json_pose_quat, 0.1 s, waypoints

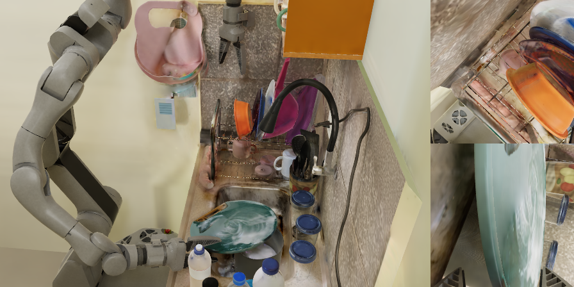R 447 -334 152, 88 41 -24, 12 31 94, 65. L 451 236 554, -1 -1 -100, 70 -71 0, 119. Camera 553 -1302 1246, -9 82 -56, 99 11 0
{"right": {"position": [0.447, -0.334, 0.152], "rotation": [0.388, 0.345, 0.709, 0.477], "gripper": 0.065}, "left": {"position": [0.451, 0.236, 0.554], "rotation": [0.005, 0.925, 0.381, -0.005], "gripper": 0.119}}

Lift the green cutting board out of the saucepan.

{"right": {"position": [0.468, -0.327, 0.150], "rotation": [0.391, 0.348, 0.707, 0.476], "gripper": 0.059}}
